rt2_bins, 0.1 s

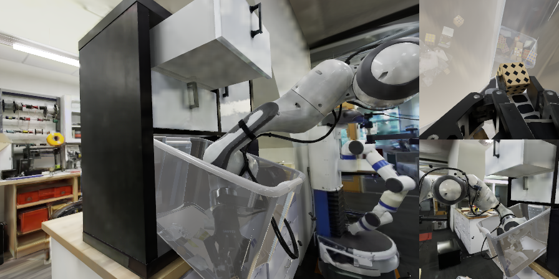R 610 122 15, -38 51 -78, 50 82 29, 31. Camera 376 521 337, 57 -82 4, -82 -57 -5

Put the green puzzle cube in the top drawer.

0 128 126 135 128 128 128 254
